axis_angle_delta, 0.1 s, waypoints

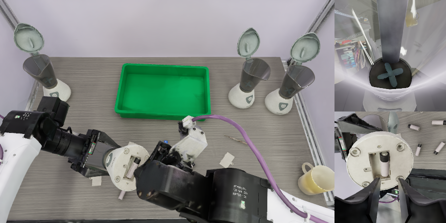R 145 52 324, 62 43 -65, -11 -78 -62, 27. L 201 141 247, -5 -73 -68, 91 -31 27, 61. Camera -3 7 850, 50 -1 -86, -1 -100 1

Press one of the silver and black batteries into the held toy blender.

right position: 0.6 -0.3 0.4; rotation: 0.81 -0.59 -0.03 5.3; gripper: 0.5
left position: 0.1 0.2 -0.3; rotation: 0.71 -0.68 -0.19 1.3; gripper: 2.1
